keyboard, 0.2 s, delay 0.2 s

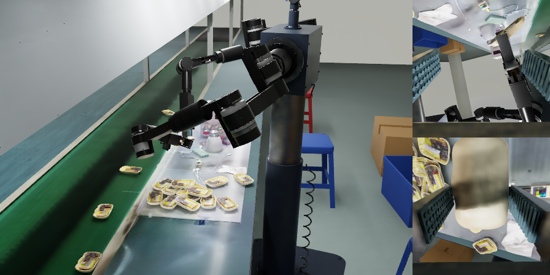R -84 705 1895, 1 90 -43, 25 42 87, 59. L -98 642 1735, 36 41 84, -86 -20 47, 84. Base. Camera 851, 0 34 94, 100 0 0

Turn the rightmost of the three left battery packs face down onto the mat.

R> a10 f28 w13 i6 q12 j8 x5 L> a12 f12 s3 k9 e2 j5
